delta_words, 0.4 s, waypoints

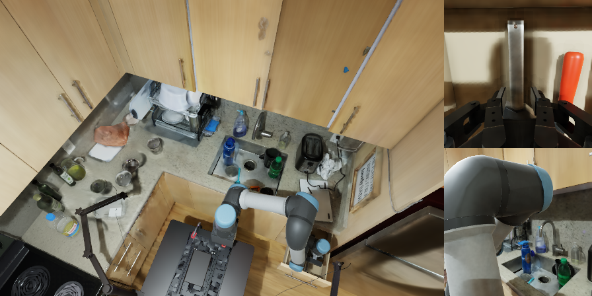R 576 1820 328, 0 100 0, -93 0 37, 34. Camera 1876, 0 84 54, 100 0 0

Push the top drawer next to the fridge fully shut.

R left 35 up 106 near 42 tipright 2 close 4
